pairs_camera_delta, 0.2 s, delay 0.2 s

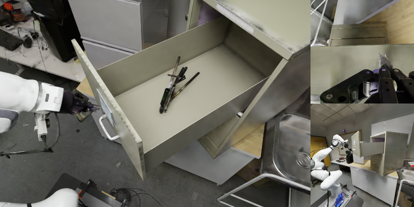R -209 18 722, 59 18 78, -45 -74 51, 0. Camera 1104, 1 -56 -83

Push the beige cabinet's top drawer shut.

position x=+80 y=-45 z=+28 rotation rx=+1.2 ry=-0.3 rz=-1.3 grip=+1
